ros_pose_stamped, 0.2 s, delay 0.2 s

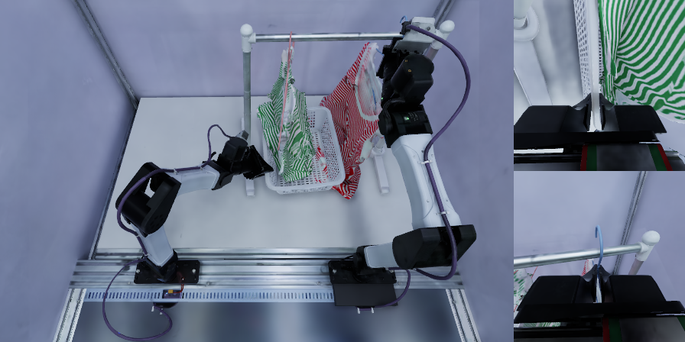R 444 -328 495, 96 -22 16, -23 -97 6, 4. L 335 -17 99, 52 -63 -57, 2 -66 75, 14. Camera -175 3 951, 51 2 -86, 0 -100 -2
right_pose: {position: {x: 0.4437, y: -0.3279, z: 0.4946}, orientation: {x: 0.647, y: -0.054, z: 0.752, w: 0.110}}
right_gripper: {position: 0.0044}
left_pose: {position: {x: 0.3354, y: -0.0170, z: 0.0987}, orientation: {x: 0.878, y: 0.120, z: 0.245, w: 0.394}}
left_gripper: {position: 0.0138}

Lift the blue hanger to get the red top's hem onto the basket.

right_pose: {position: {x: 0.3999, y: -0.3603, z: 0.5358}, orientation: {x: 0.626, y: -0.092, z: 0.767, w: 0.109}}
right_gripper: {position: 0.0000}
left_pose: {position: {x: 0.3352, y: -0.0173, z: 0.0990}, orientation: {x: 0.877, y: 0.120, z: 0.244, w: 0.395}}
left_gripper: {position: 0.0000}
